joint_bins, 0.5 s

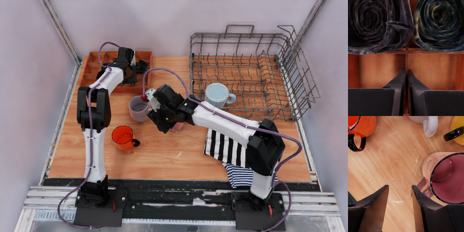R joints 54 105 89 -37 -4 -2, 265 68 140, 30 51 -81, 84 -54 -4, 35. L joints -7 134 109 -27 -5 -6, 565 245 38, 60 1 -80, 1 -100 0, 4. Camera -166 -1 948, 50 3 -86, 2 -100 -2

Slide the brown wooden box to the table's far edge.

128 128 127 129 129 128 103 128 128 128 128 128 128 0
